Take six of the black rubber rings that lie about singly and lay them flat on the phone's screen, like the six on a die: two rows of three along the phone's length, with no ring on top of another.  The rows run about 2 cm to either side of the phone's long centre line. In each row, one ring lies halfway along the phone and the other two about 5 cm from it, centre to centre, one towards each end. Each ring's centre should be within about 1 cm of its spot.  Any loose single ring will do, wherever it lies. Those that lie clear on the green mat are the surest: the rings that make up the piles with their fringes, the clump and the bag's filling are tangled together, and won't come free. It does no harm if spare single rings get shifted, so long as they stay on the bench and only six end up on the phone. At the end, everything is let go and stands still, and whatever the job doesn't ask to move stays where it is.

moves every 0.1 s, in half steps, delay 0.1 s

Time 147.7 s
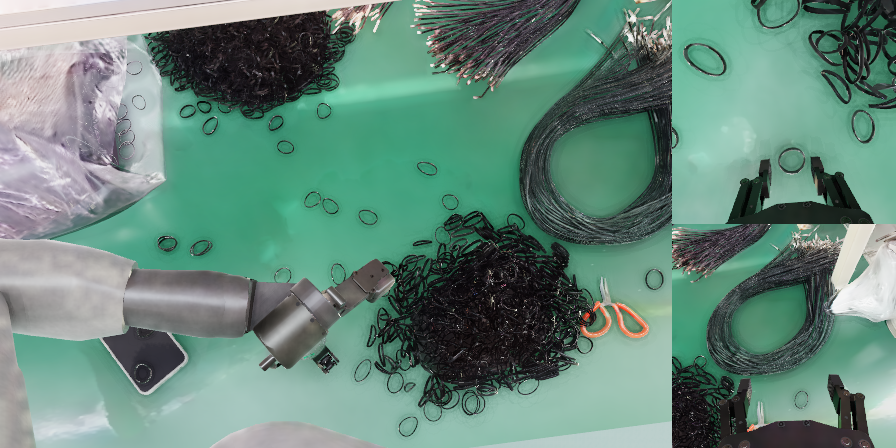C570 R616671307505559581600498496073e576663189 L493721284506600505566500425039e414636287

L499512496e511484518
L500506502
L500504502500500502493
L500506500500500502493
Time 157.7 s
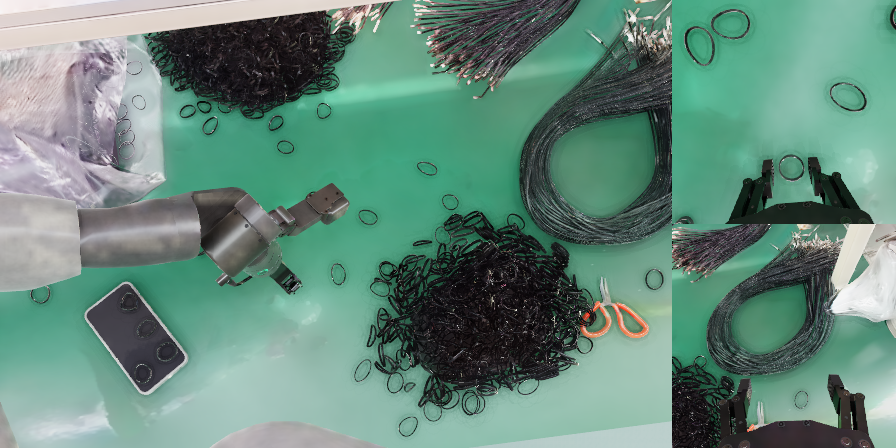C570 R616671307505559581600498496073e576663189 L482723313512599511566500425031e406622289

L499504496498500500482
L499504496498500500488
L499502496500500500490
L499502496500500500490
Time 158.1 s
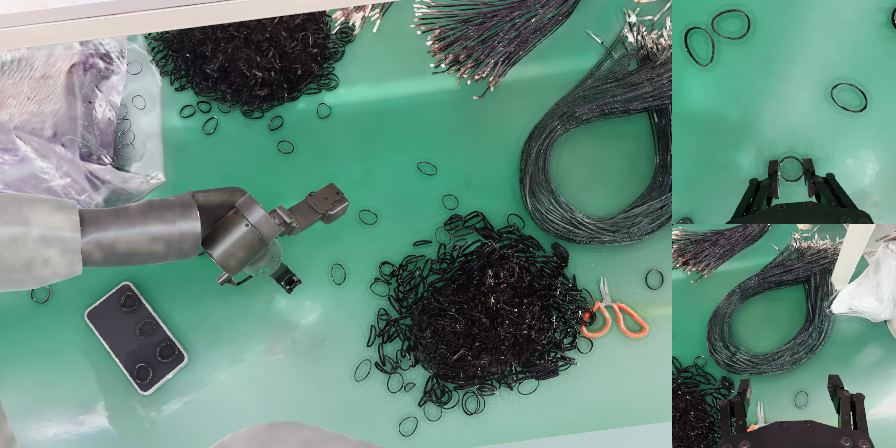C570 R616671307505559581600498496073e576663189 L482723313512599510566500425023e405622289

L497502496500500500491
L498502498
L498502498
L498502498
L498502498
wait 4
L491490495
L486476492
L469468487
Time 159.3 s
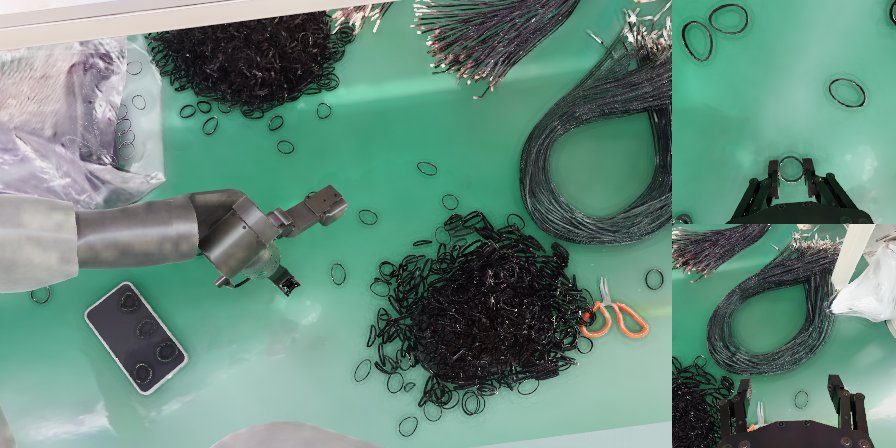C570 R616671307505559581600498496073e576663189 L480722311512599509566500425023e403621287

L455466483
L444478479
L441488476
L440494472
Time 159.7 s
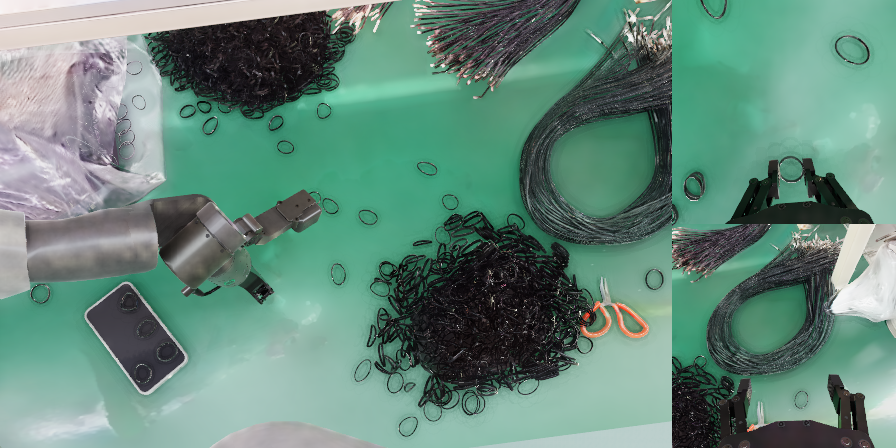C570 R616671307505559581600498496073e576663189 L469717307512599510566500425023e395615281

L440494470
L440494472
L438494472
L438494472
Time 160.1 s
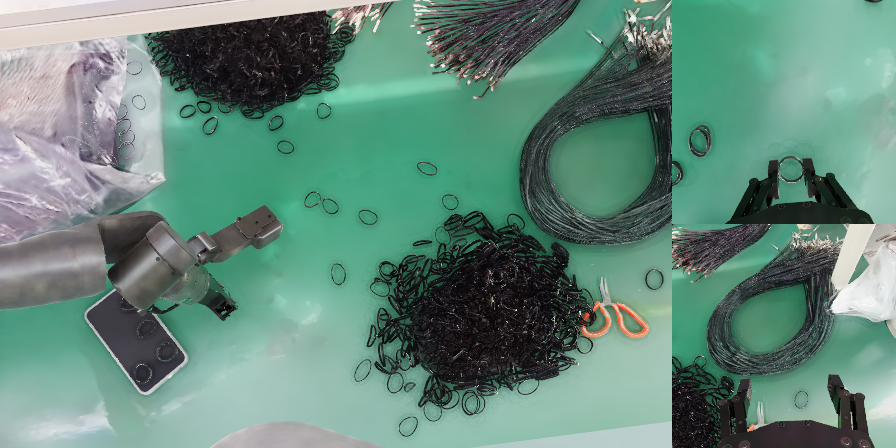C570 R616671307505559581600498496073e576663189 L457716301512599510566500424023e386609272

L438494470
L438494470
L438494470
L438494472
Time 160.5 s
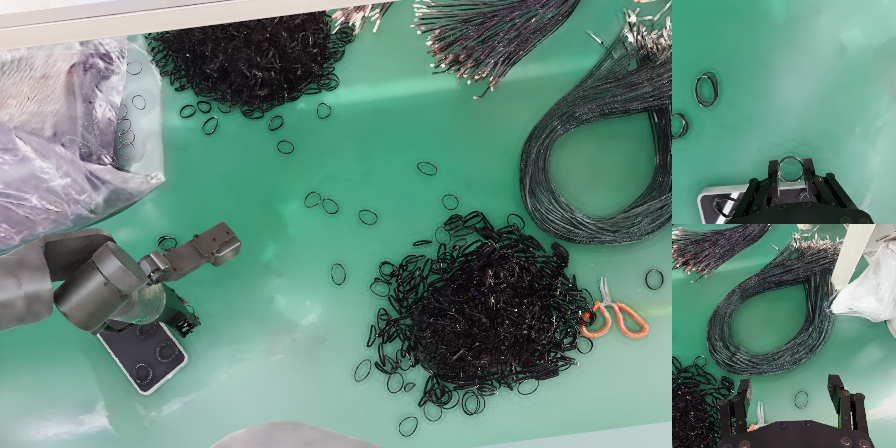C570 R616671307505559581600498496073e576663189 L444715295512599510565500424023e380601262

L438496472
L440496472
L445496473
L462496482
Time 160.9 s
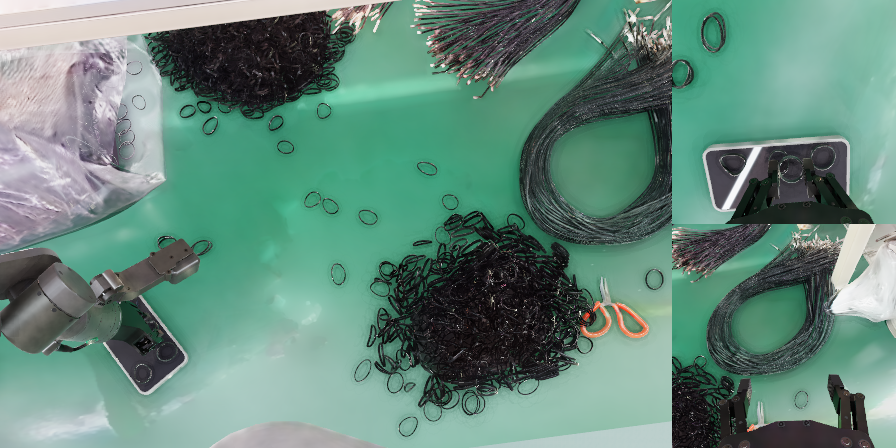C570 R616671307505559581600498496073e576663189 L432715289512599510566500424023e377594253

L471502487
L476508490
L474510488e502484500
L476506492e502484502
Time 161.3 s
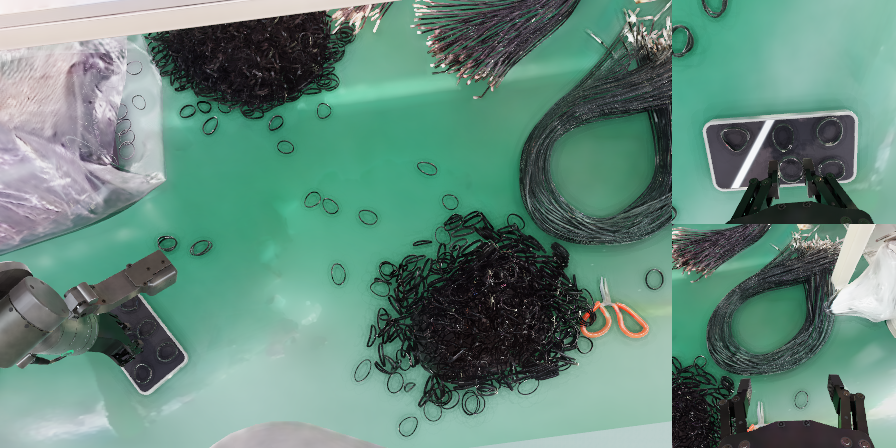C570 R616671307505559581600498496073e576663189 L427716286512599510566500425023e377590250

L481504495
L488502500
L494504503
L496508503
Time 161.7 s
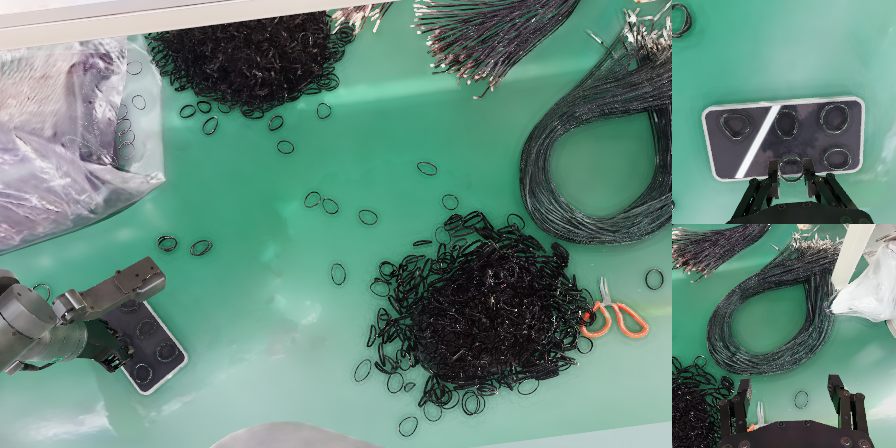C570 R616671307505559581600498496073e576663189 L424717285512599510566500425023e377589250

L496510501
L496510501
L496508501
L496506503
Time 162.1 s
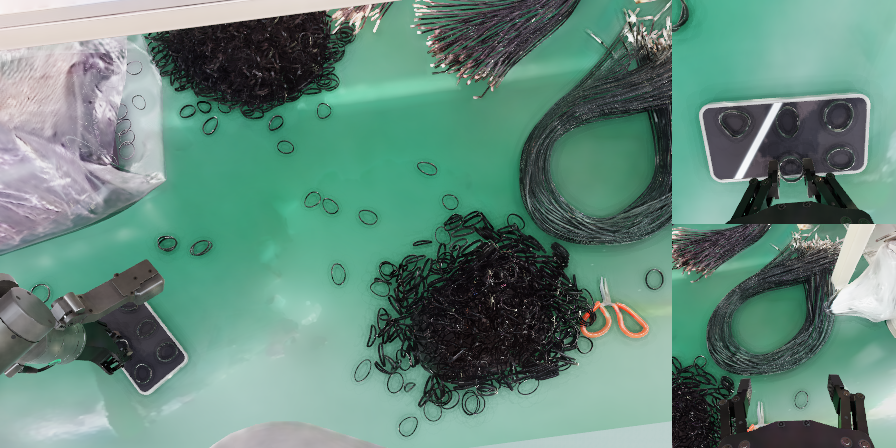C570 R616671307505559581600498496073e576663189 L423719284512599510566499425023e377589250

L499504504500500500514
L501500504500500500509
L503498504500500500506
L503498504
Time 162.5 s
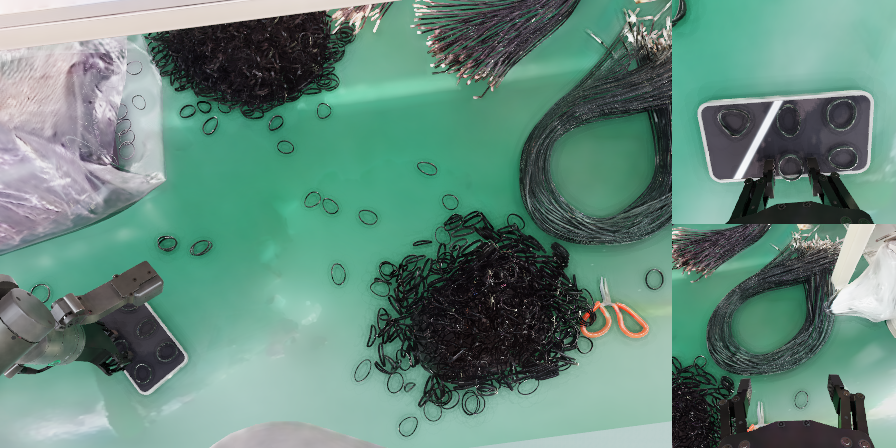C570 R616671307505559581600498496073e576663189 L423720284512599509566499425032e377590251

L503498506
L503498506
L503498504
hold
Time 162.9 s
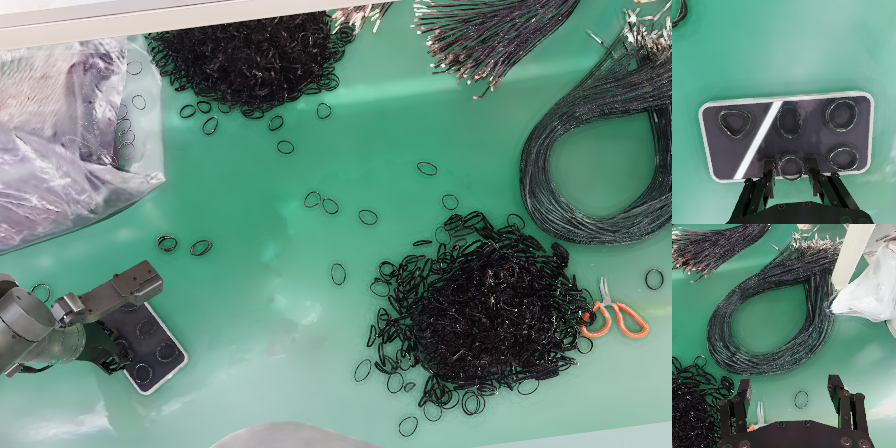C570 R616671307505559581600498496073e576663189 L423719285512599510566499425032e377589251

hold
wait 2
L491490506
L484478511
L461478523500500502515
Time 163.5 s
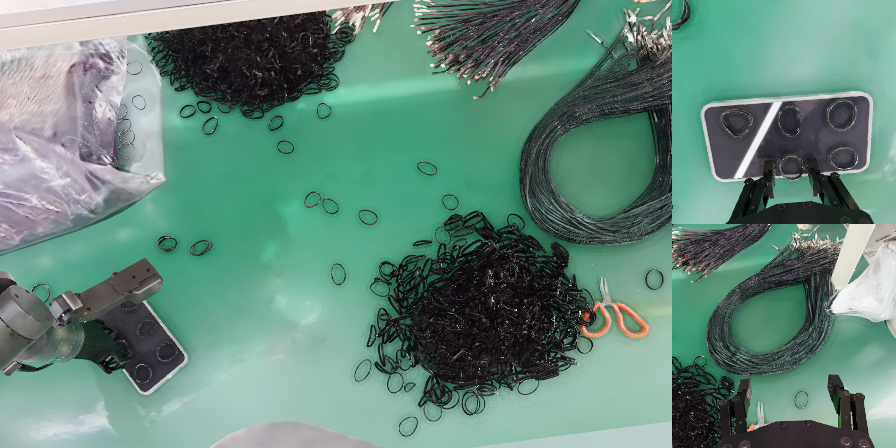C570 R616671307505559581600498496073e576663189 L422717286512599509566499425032e377588250

L447484531499500504515
L434494540499500506511
L436498541499500504500
L434500540499498504500
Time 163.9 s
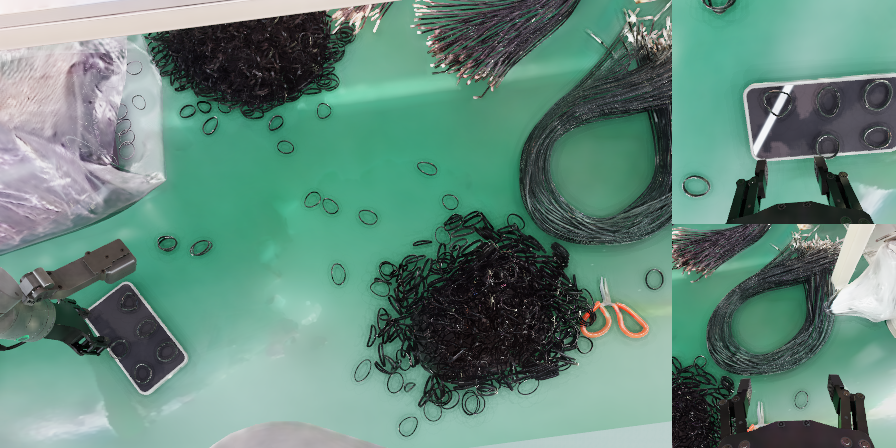C570 R616671307505559581600498496073e576663189 L411716292510599508565499424047e377586248

L434500540499498504500
L437500537497500505500
L443500536
L462500525
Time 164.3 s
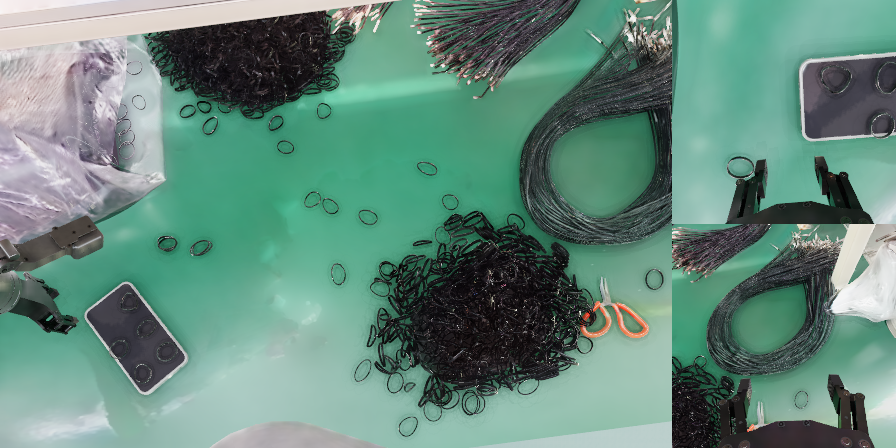C570 R616671307505559581600498496073e576663189 L399716299508600506565499424047e377587249

L467504520499498504500
L470508515
L472508517
L478506512
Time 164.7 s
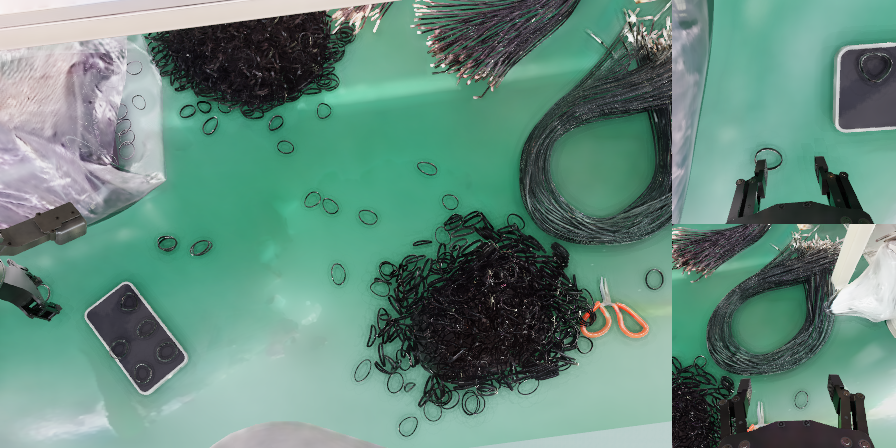C570 R616671307505559581600498496073e576663189 L393717303506600505566500425047e377589250

L481504509
L487504504498500502500
L490506502
L494510501
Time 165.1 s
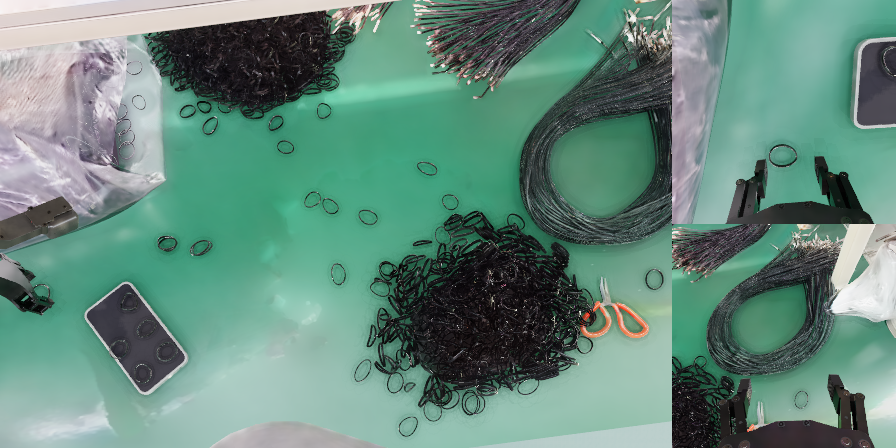C570 R616671307505559581600498496073e576663189 L391717305505600505566501425047e377590251

L492510501
L492512499
L491512497
L493510495
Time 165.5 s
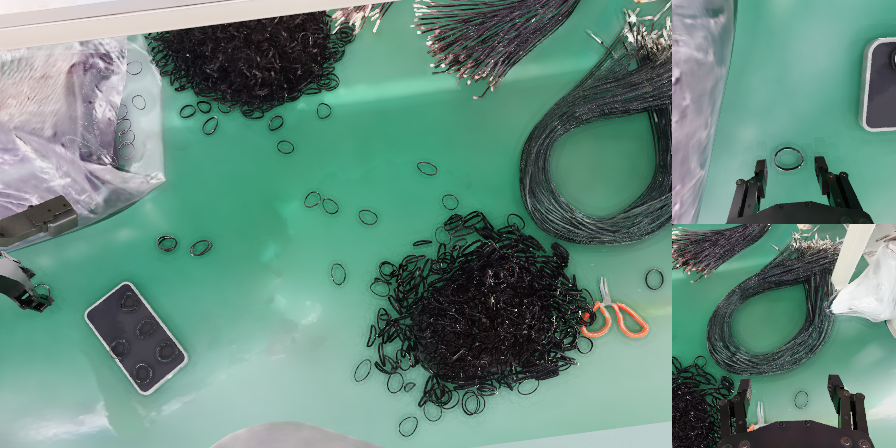C570 R616671307505559581600498496073e576663189 L390719306505600506566501425047e377591252

L495506495
L497502494
L497502496
L497502496
L497502496
hold
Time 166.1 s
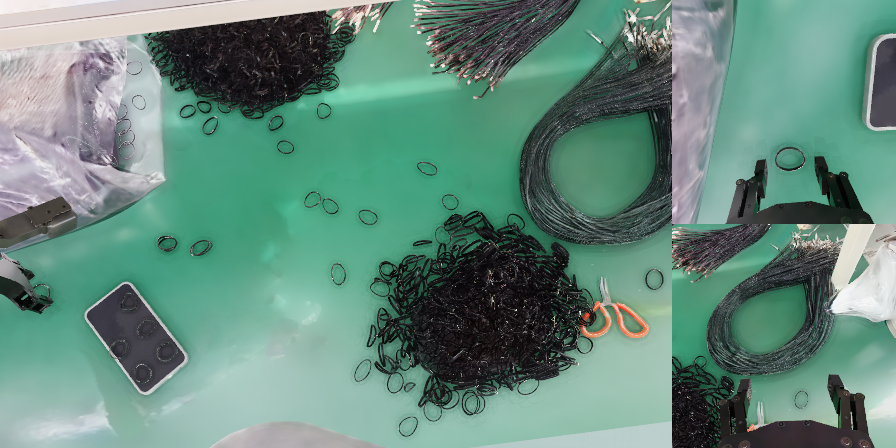C570 R616671307505559581600498496073e576663189 L389720305505600505566500425047e377591253

hold
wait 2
L500506500500500500494
L500510500500500500494
L498512500
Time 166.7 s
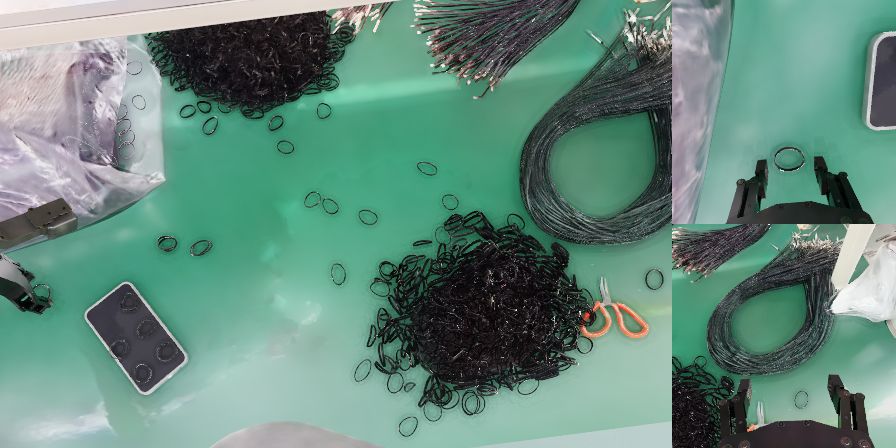C570 R616671307505559581600498496073e576663189 L389721305505600505566500425042e377592253

L498510502
L498510500
L500508500500500500494
L500506500500500500494
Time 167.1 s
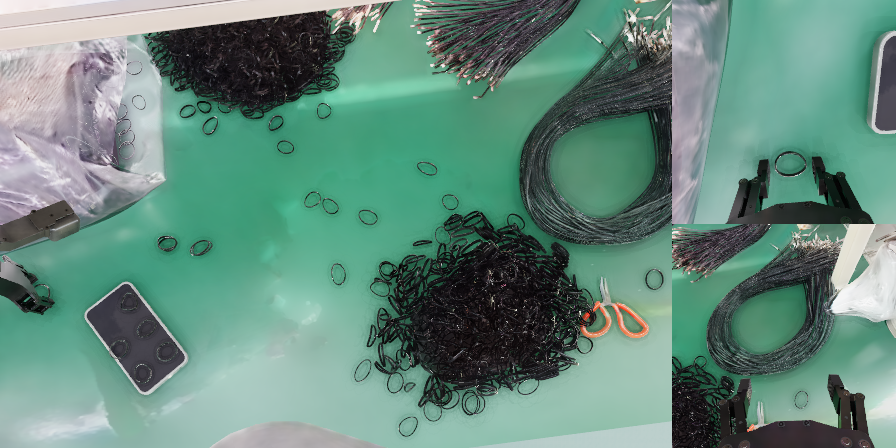C570 R616671307505559581600498496073e576663189 L389723305505600505566500425040e377593254

L500504502500500500478
L502502500500500500481
L502502498500500498488
L504502497500500498489
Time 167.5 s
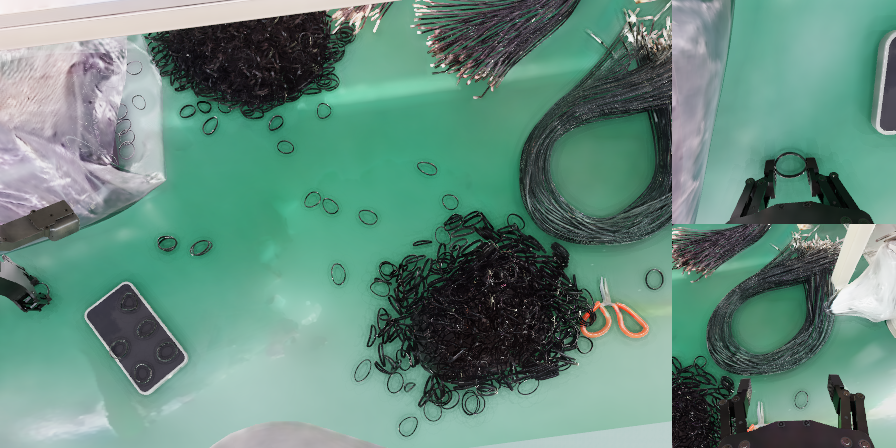C570 R616671307505559581600498496073e576663189 L389723306505600505566501425030e377593254

L504502497498500500489
L504502497498500500489
hold
hold
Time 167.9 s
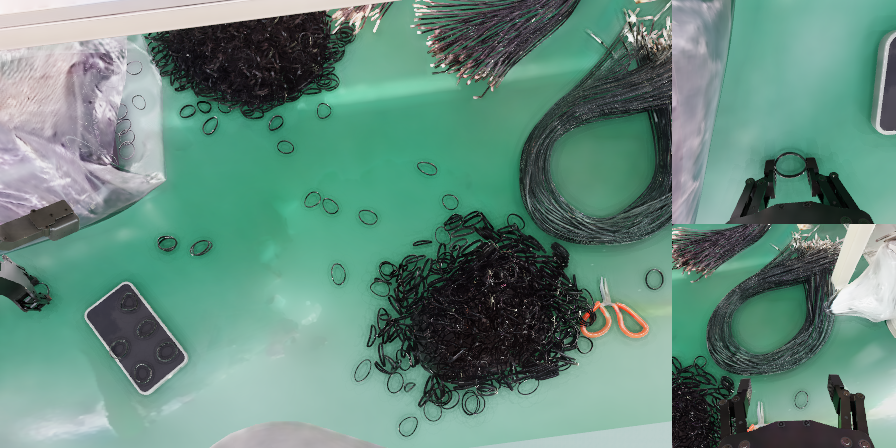C570 R616671307505559581600498496073e576663189 L389723306505600505566500425030e377593254

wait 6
L510488496
L515476493
L533466490
L548466486
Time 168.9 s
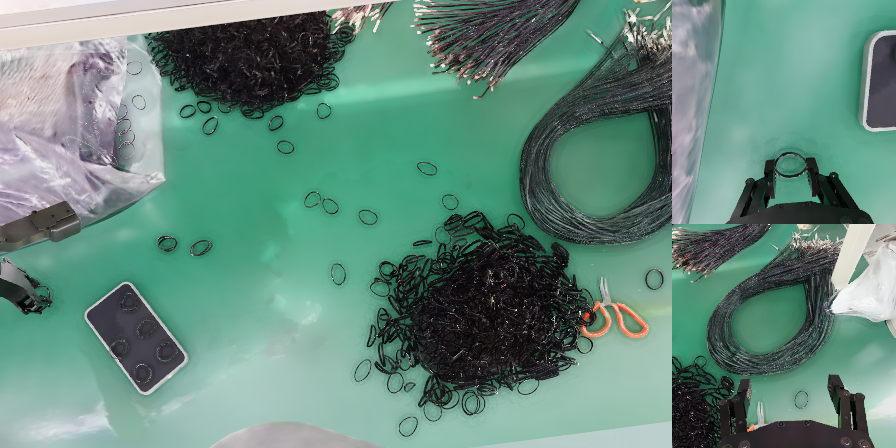C570 R616671307505559581600498496073e576663189 L391719303505600504566500425030e377591253

L560476484
L562482483
L564488481
L558490482
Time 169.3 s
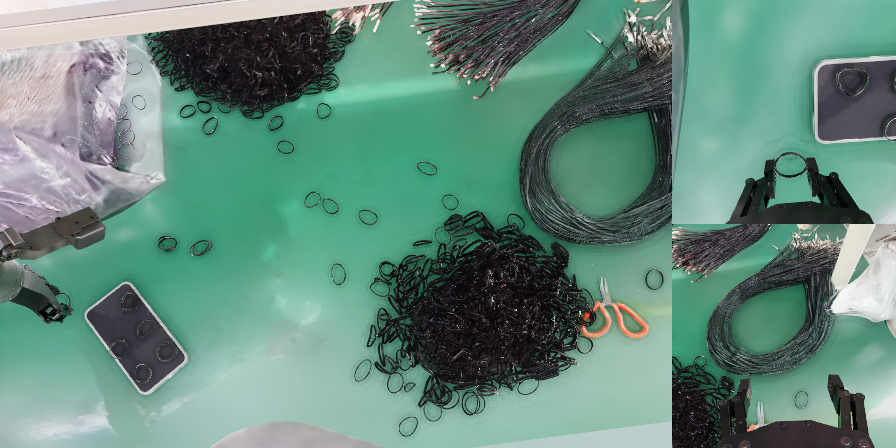C570 R616671307505559581600498496073e576663189 L403716299505600504566500425030e377589251

L538492487
L531500489
L527506491
L529506489
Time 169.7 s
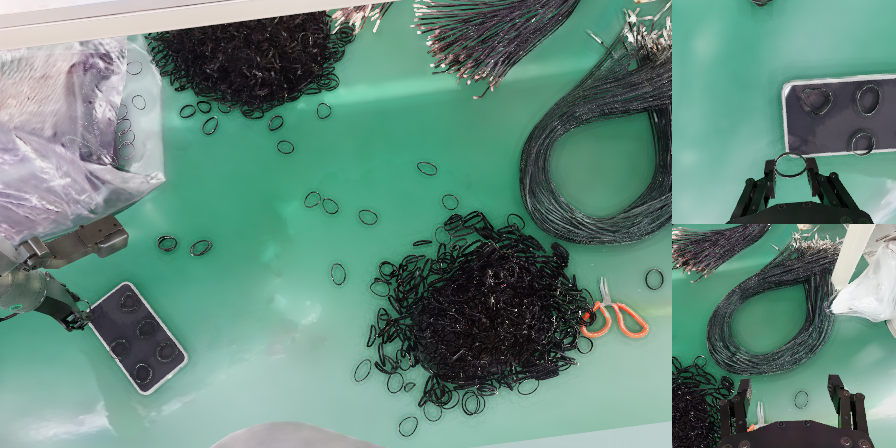C570 R616671307505559581600498496073e576663189 L410716297505600504566500425030e377590251

L525504492
L519504495
L512502498
L508504499
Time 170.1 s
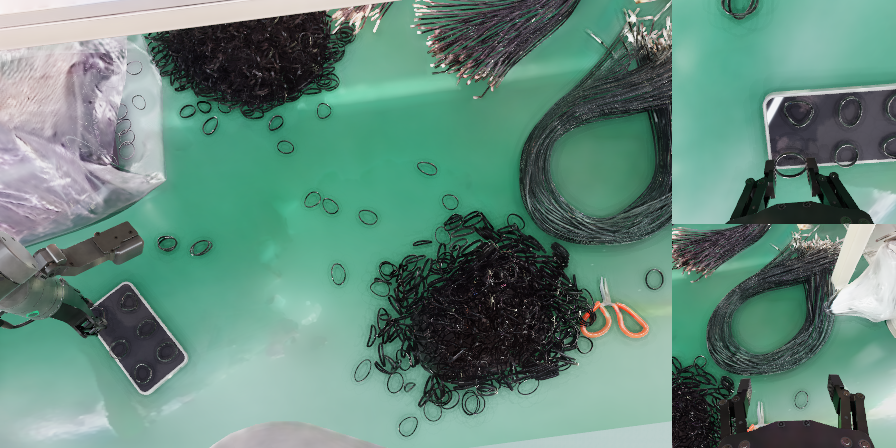C570 R616671307505559581600498496073e576663189 L413717295505600504566500425030e377591252

L506508499
L508510499
L506510499
L506510497
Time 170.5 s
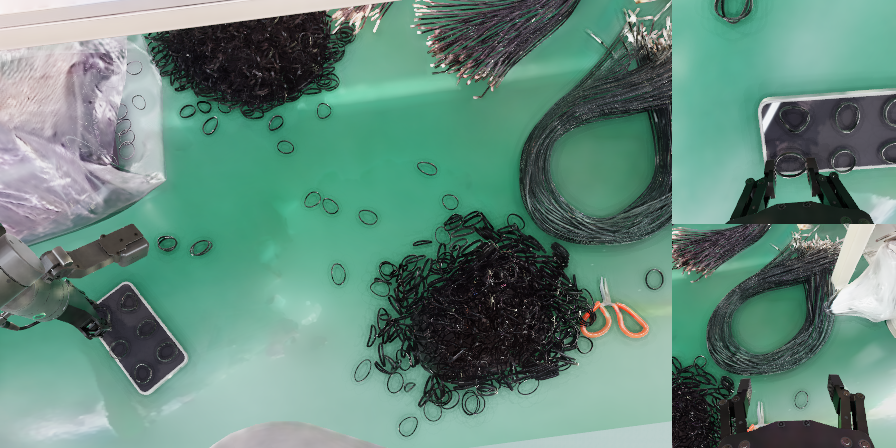C570 R616671307505559581600498496073e576663189 L415718295505600504566500425030e377592253

L504508497
L502504500500500500514
L500500500502500500509
L500500500502500500506
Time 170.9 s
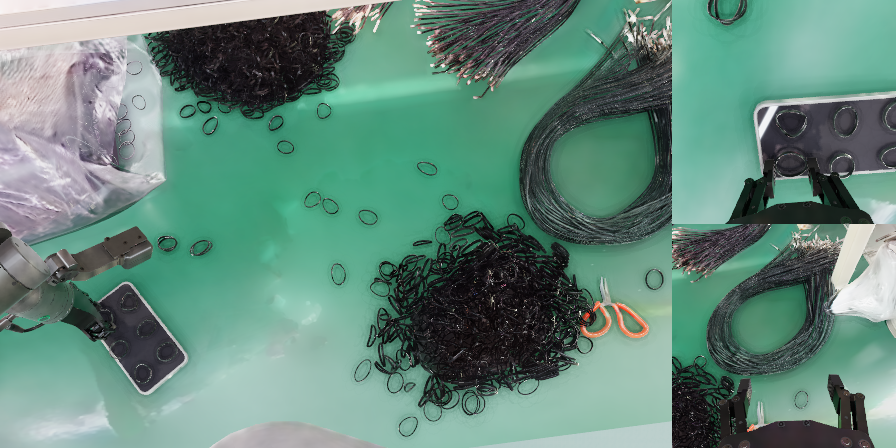C570 R616671307505559581600498496073e576663189 L415719295506600505566500425038e377593254

hold
hold
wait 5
L498482500
L498464500
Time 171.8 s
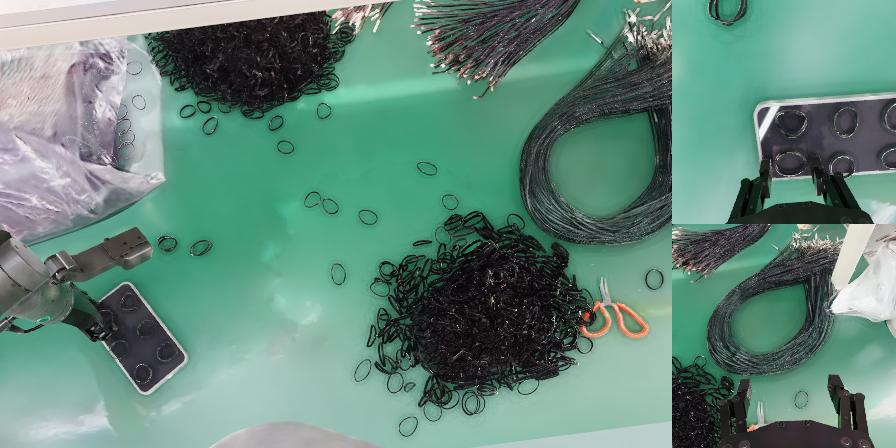C570 R616671307505559581600498496073e576663189 L415719294505600504566500425038e377591252

L498438502500500500517
L496420499500500500517
L492414499502500500527
L489416498502500500518
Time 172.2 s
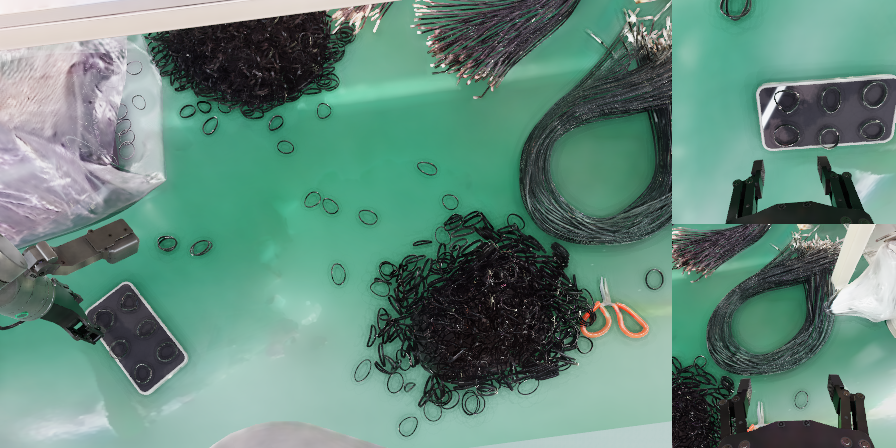C570 R616671307505559581600498496073e576663189 L414704293505600503566499425059e377585245

L494450501502500500511
L499482504
L504496501
L502498502
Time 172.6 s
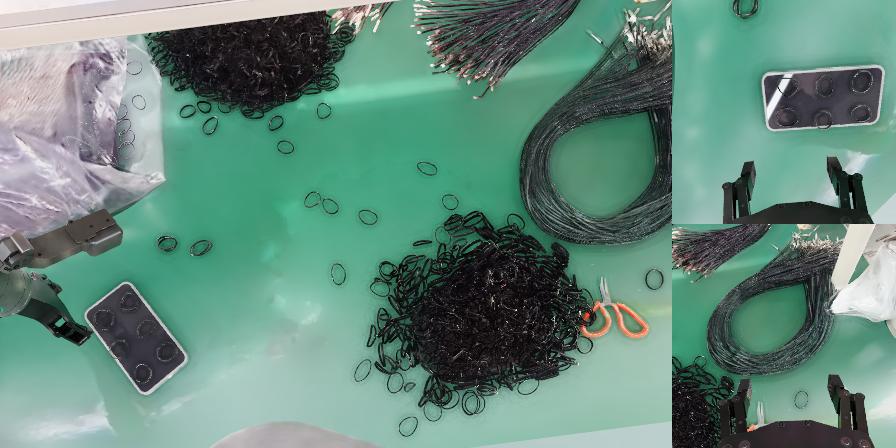C570 R616671307505559581600498496073e576663189 L413698292505600504566500425070e377580240

L503498504
hold
hold
hold
hold
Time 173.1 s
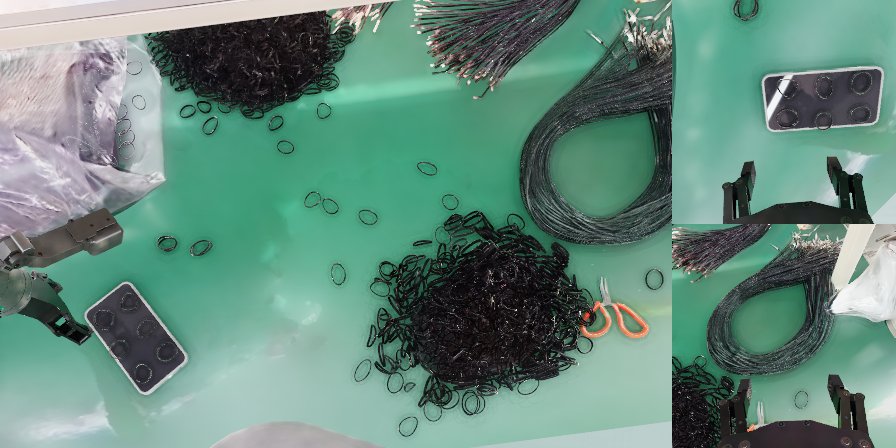C570 R616671307505559581600498496073e576663189 L413698293505600504566500425070e377580240

L514520487504500497471
L528538475505500495471
L536550461503500493480
L532546464503500493495
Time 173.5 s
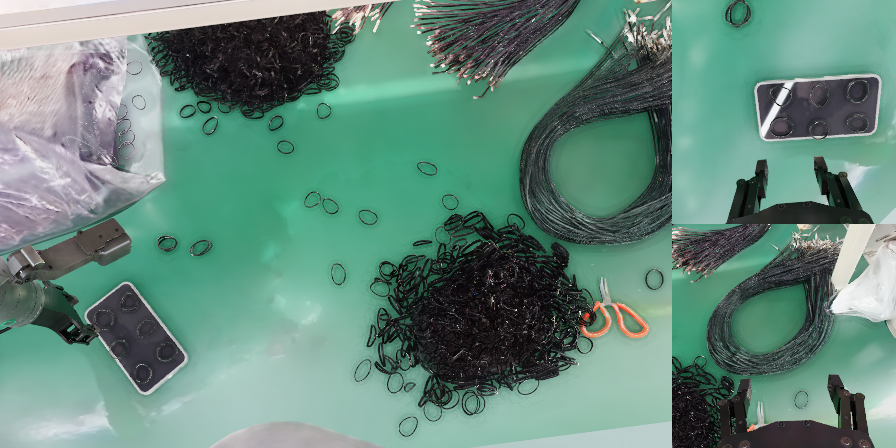C570 R616671307505559581600498496073e576663189 L417704290508599509566501425042e377581241

L522532472
L513528480499500496500
L512528486
L507528485500500498500
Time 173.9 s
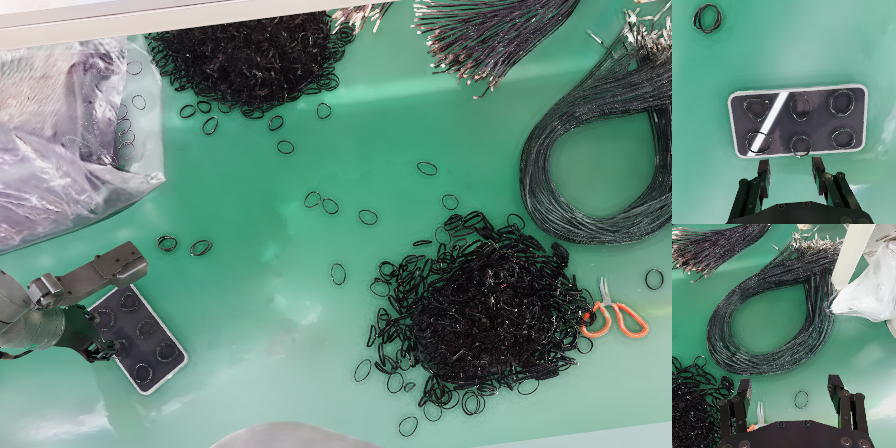C570 R616671307505559581600498496073e576663189 L421710287511599510566500425041e377584244

L508524486
L504520489502500498500
L503512493
L499510492
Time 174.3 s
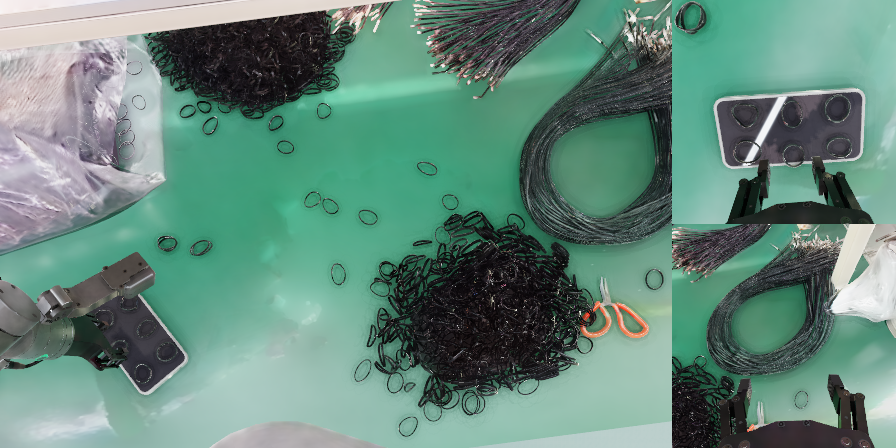C570 R616671307505559581600498496073e576663189 L422713285513599511566500425041e377585246

L499512496
L501514496
L501512496
L501512494
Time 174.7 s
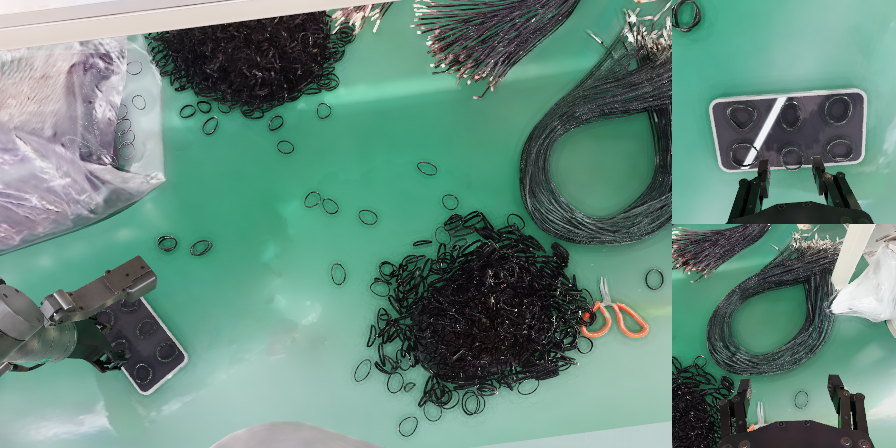C570 R616671307505559581600498496073e576663189 L423715285513599511566500425041e377587247

L499512494
L499508496
L497504496
L498502498
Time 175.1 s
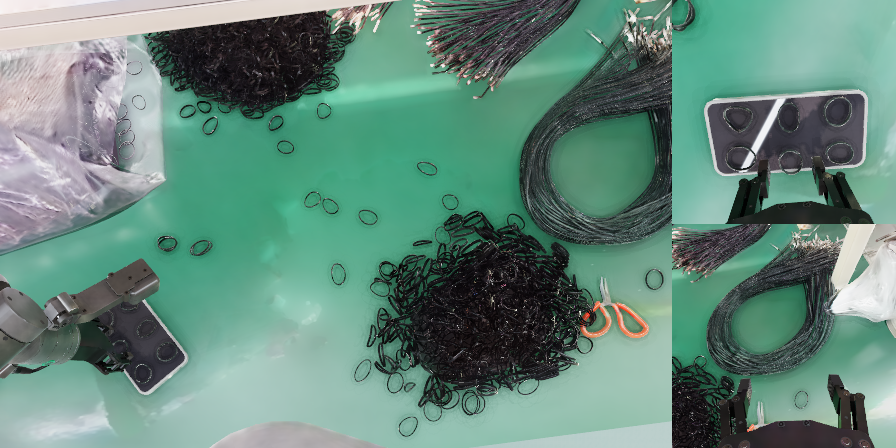C570 R616671307505559581600498496073e576663189 L423717285513599511566500425041e377588248

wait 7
L500506500500500502494
L500510500500500502494
L502512498
L500510498
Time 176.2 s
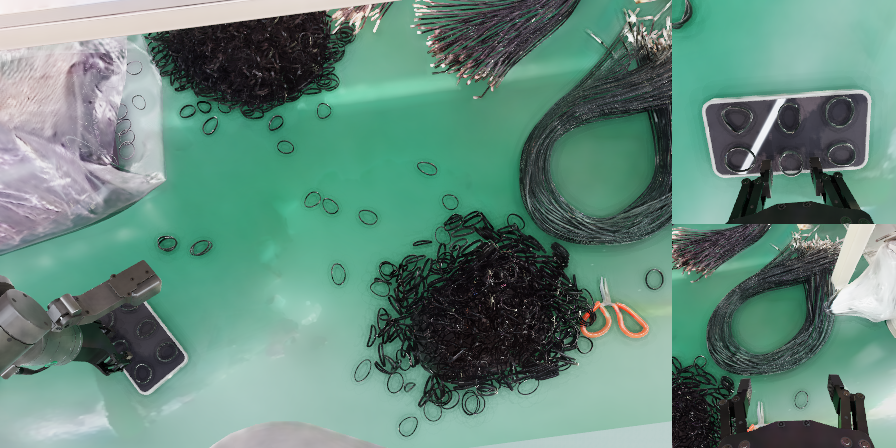C570 R616671307505559581600498496073e576663189 L423719284512599511566500425036e377589249

L502510500
L500508500
L500506500500500500493
L500504500500500500493
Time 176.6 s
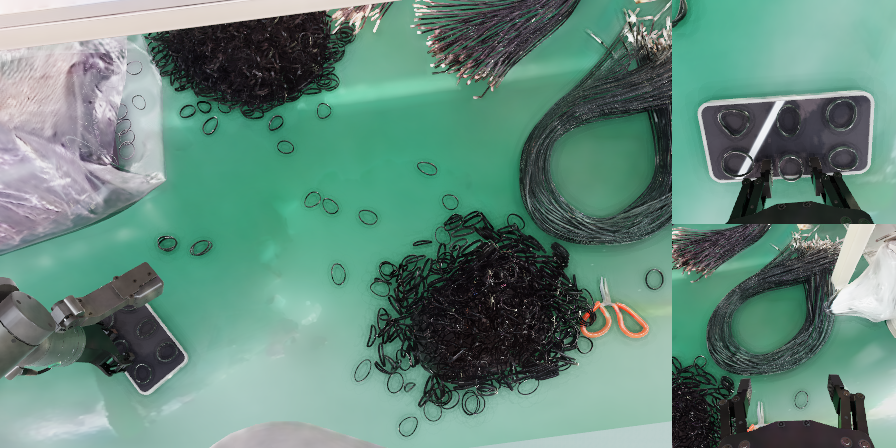C570 R616671307505559581600498496073e576663189 L423720285511599511566501425034e377590251

L502504498498500500479
L501504496498500498482
L503502493498500498488
L503502495498500498490
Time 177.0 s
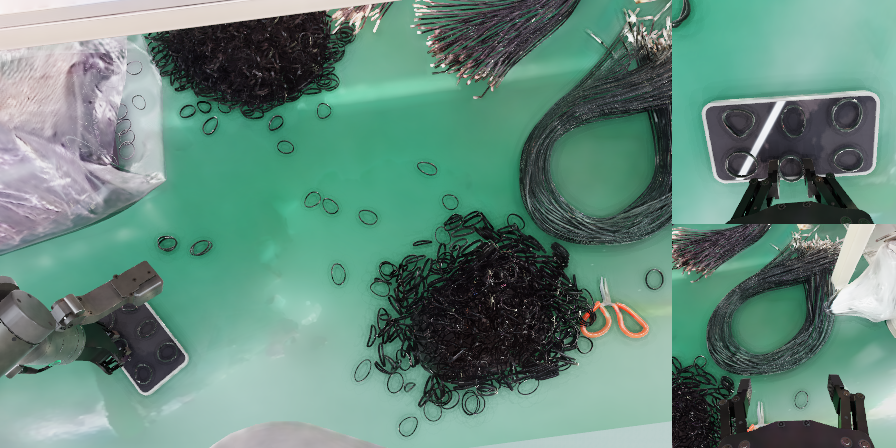C570 R616671307505559581600498496073e576663189 L423720285511599511566501425023e377590251

L503502495498500500490
L503502495498500500490
L503502493
L503502495
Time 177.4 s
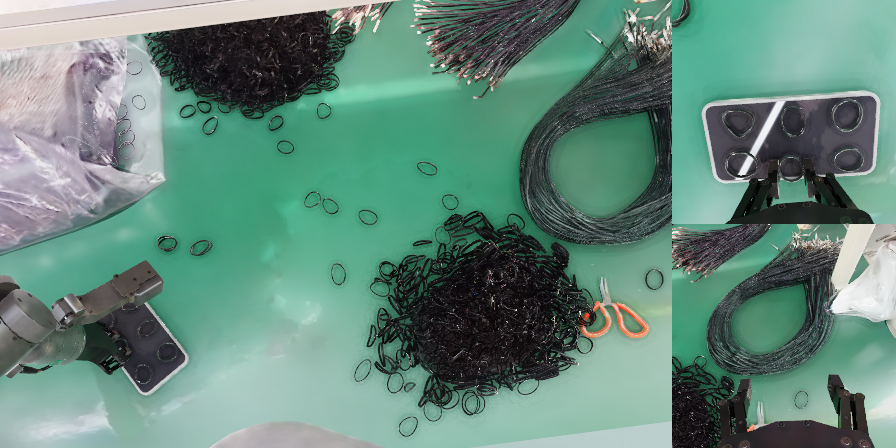C570 R616671307505559581600498496073e576663189 L423720285511599511566501425023e377590251

L503502495
L503502495
L503502495
L503502493
L503502495
L503502495
L503496495
L504488497
L506486501
L508486511
L510496510
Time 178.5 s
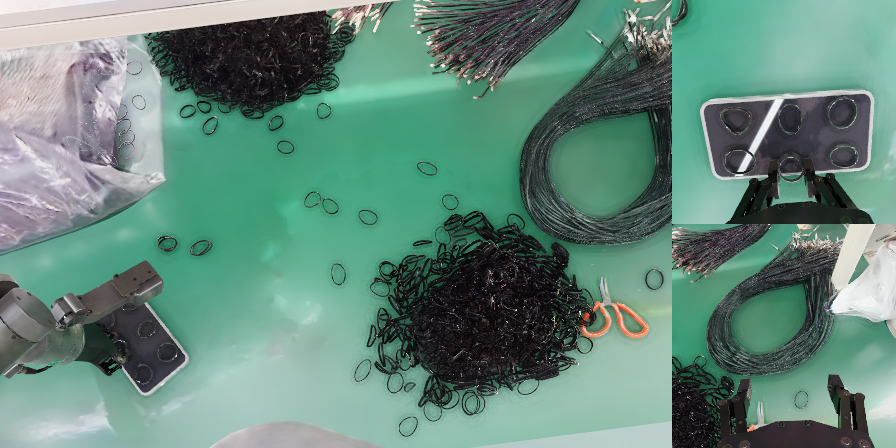C570 R616671307505559581600498496073e576663189 L423719285511599510566500425023e377590250

L508504509
L503508508
L501504504502500500514
L500500502502500500509
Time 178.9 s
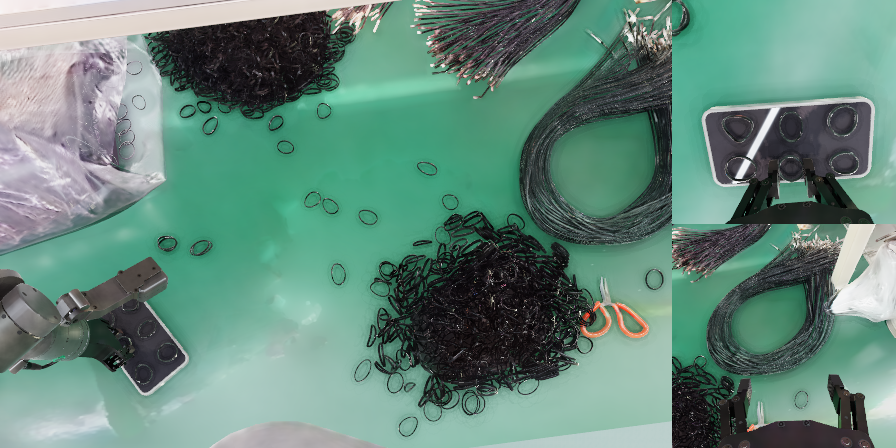C570 R616671307505559581600498496073e576663189 L424719286511599510566500425025e377590251

L500500500500500500505
hold
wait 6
L500480500
L500462500
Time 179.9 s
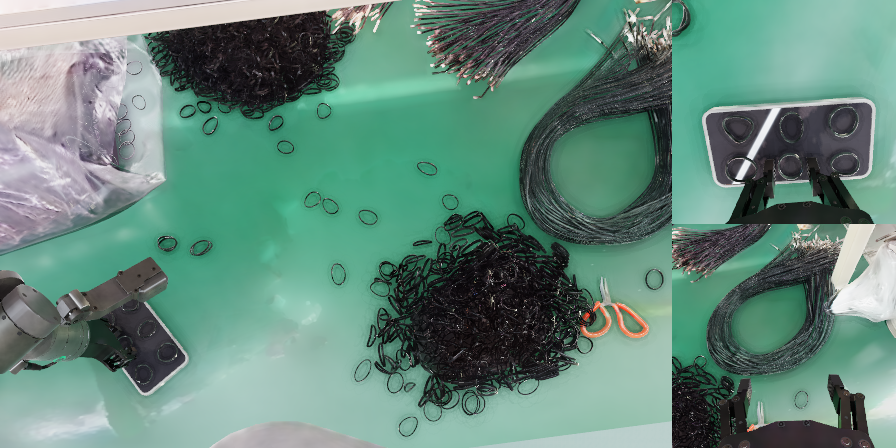C570 R616671307505559581600498496073e576663189 L424718285511599510566500425032e377589249

L498438500502500500524
L495422497502500500524
L491416495502500500531
L489416496502500500519
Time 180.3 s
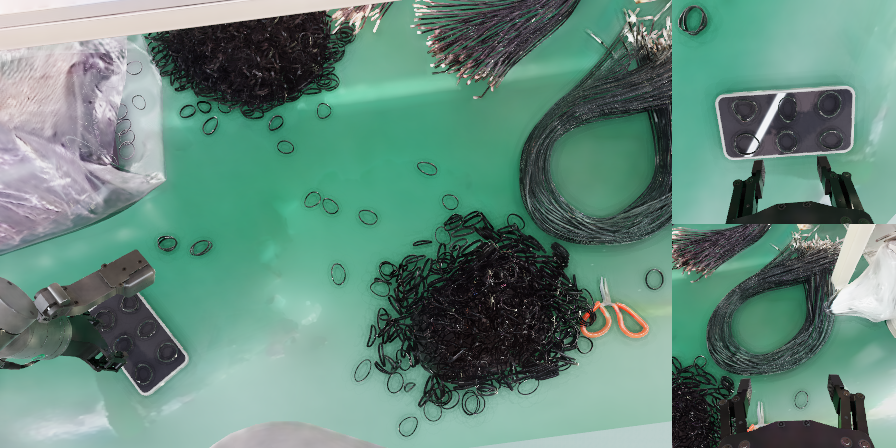C570 R616671307505559581600498496073e576663189 L423704284512599509566499425059e377581241

L492450499502500500511
L499484504e505482495
Le503492508
hold
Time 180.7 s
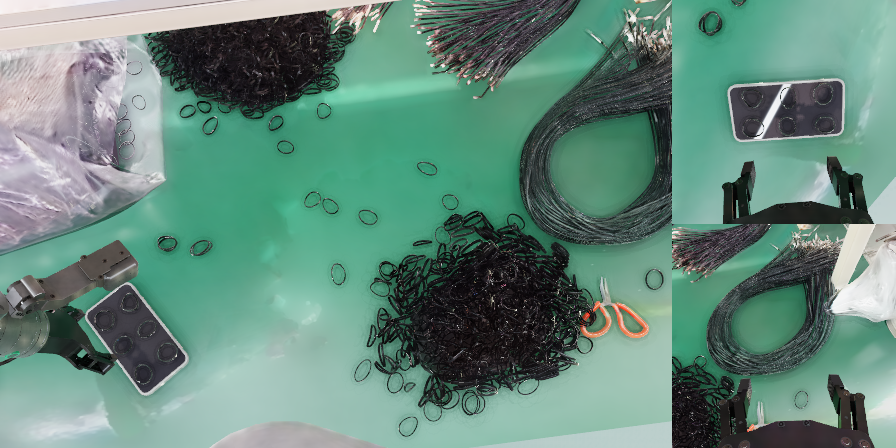C570 R616671307505559581600498496073e576663189 L422698284512599510566500425070e378575235

hold
hold
hold
hold
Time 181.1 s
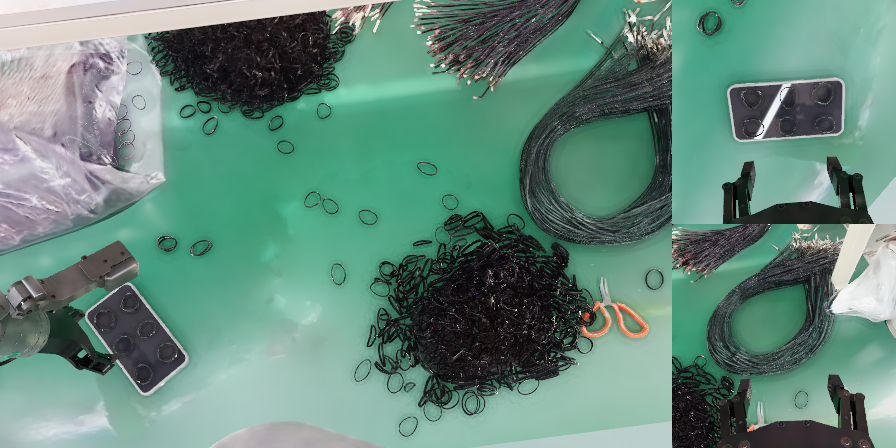C570 R616671307505559581600498496073e576663189 L422698284512599510566500425070e378575236

hold
hold
hold
hold
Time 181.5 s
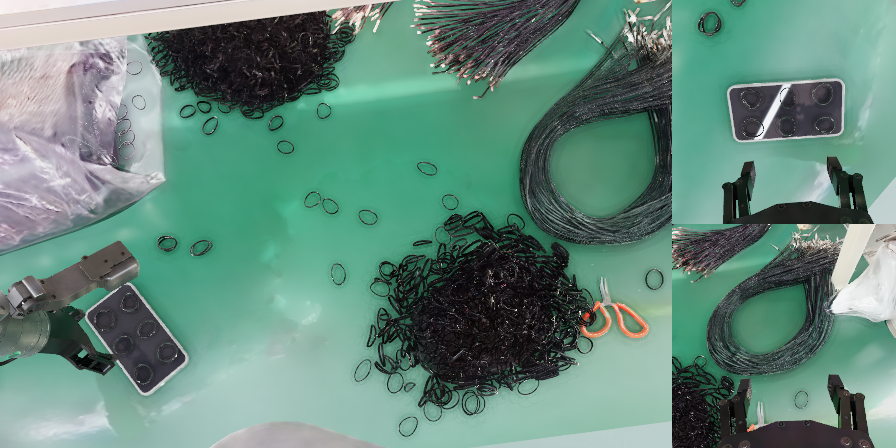C570 R616671307505559581600498496073e576663189 L422698284512599510566500425070e378575236

hold
hold
hold
hold
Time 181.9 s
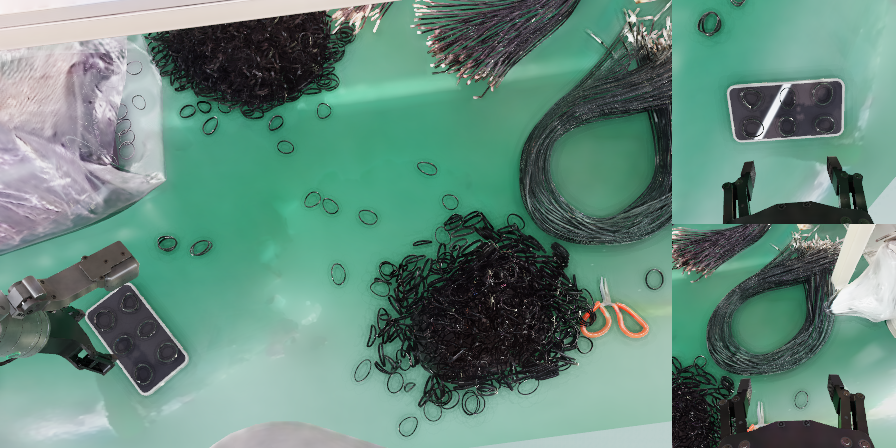C570 R616671307505559581600498496073e576663189 L422698284512599510566500425070e378575236

done
